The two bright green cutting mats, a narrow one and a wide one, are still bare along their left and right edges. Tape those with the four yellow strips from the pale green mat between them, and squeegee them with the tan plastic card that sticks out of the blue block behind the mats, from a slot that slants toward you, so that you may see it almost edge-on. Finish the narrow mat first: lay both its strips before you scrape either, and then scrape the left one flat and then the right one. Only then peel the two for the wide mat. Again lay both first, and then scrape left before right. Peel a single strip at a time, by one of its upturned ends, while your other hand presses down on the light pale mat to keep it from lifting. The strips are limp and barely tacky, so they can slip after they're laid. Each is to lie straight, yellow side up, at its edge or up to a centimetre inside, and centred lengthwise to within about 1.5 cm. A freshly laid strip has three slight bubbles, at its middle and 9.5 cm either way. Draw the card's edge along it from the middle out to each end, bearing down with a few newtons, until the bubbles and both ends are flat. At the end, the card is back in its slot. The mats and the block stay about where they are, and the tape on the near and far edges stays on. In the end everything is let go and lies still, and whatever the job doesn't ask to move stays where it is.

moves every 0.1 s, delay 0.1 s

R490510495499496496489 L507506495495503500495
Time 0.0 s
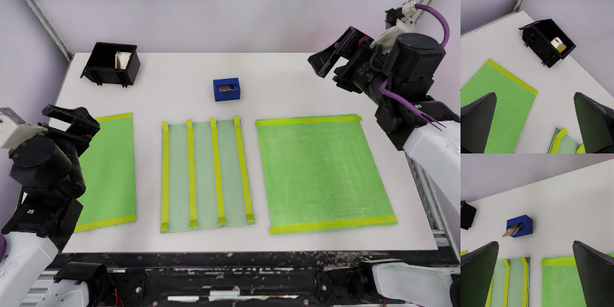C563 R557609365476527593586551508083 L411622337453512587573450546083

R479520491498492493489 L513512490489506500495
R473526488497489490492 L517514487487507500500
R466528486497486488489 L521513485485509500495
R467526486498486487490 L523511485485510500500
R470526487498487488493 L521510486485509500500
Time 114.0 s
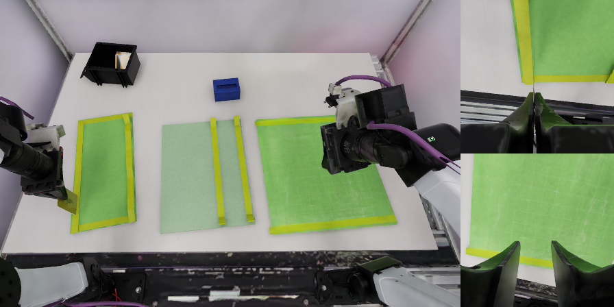C563 R559637316487586549597500526035 L400655304497599510599502516000

L517492510502525500500
L516493513503527500500
L516494515503528500500
L516495515503528499500
L517497516503529499500
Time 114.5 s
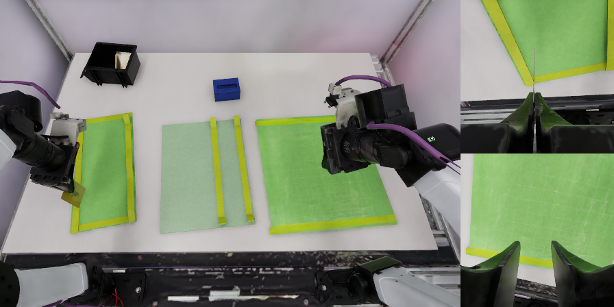C563 R559637316487586549597500526035 L406652308498599512599504485000

L517498516503529499500
L518498516503529499500
L518498518503529499500
L517499518503529498500
L517500518503530498500
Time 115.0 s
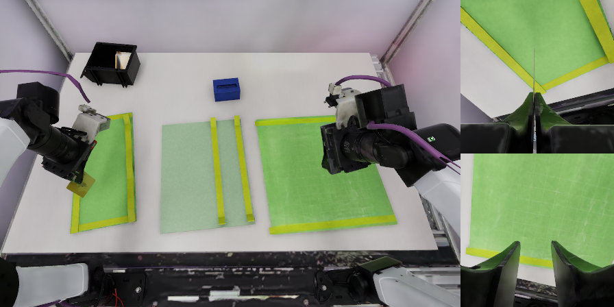C563 R559637316487586549597500526035 L410651313501599514589505454000

L517501518503530498500
L518501518503530498500
L518502519504530498500
L518502519504530498500
L518503519504530498500
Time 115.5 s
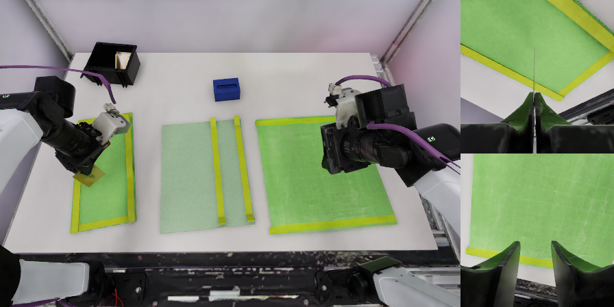C563 R559637316487586549597500526035 L414651318506599513568506427000

L518503521505530498500
L518504522505530498500
L518505522505530498500
L518505522505530498500
L519506522505531497500
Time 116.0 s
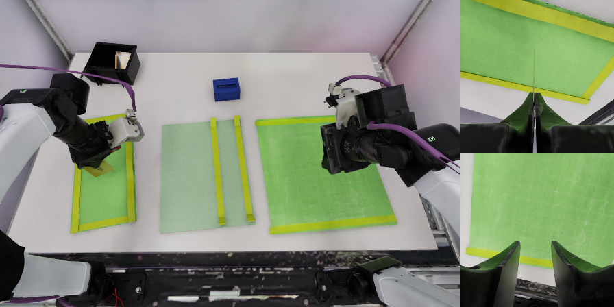C563 R559637316487586549597500526035 L418653323509599511540507409000

L519506522505531497500
L519506522505531497500
L519506520505529497500
L518505518505526497500
L516504516505523497500
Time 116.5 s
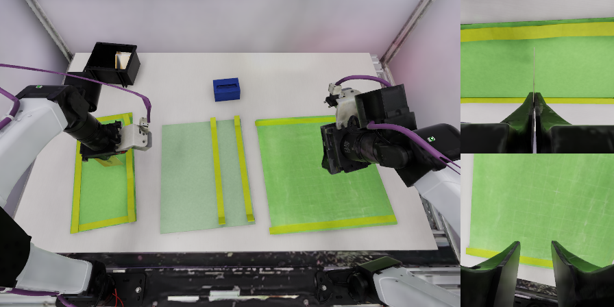C563 R559637316487586549597500526035 L422656329513599509508508401000

L514502513504517497500
L514502512504515497500
L514502511503515497500
L515503512503516496500
L515503512503516496500
